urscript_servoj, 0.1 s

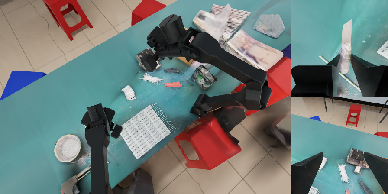R joints -1 69 74 -44 1 -1, 351 -317 294, 77 -2 -64, -1 -100 2, 86. L joints -38 118 90 -41 -12 45, 395 48 74, 40 -6 -91, -91 -17 -39, 17. Camera 150 3 785, 18 -27 -95, -84 -55 -1
servoj([-0.0100, 1.2081, 1.2829, -0.7680, 0.0124, -0.0200]) # right
rq_move(0) # right
servoj([-0.6633, 2.0532, 1.5761, -0.7198, -0.2038, 0.7885]) # left
rq_move(204) # left

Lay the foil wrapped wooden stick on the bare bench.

servoj([-0.6403, 2.1947, 1.7253, -0.5758, -0.2040, 1.0661]) # left
rq_move(255) # left
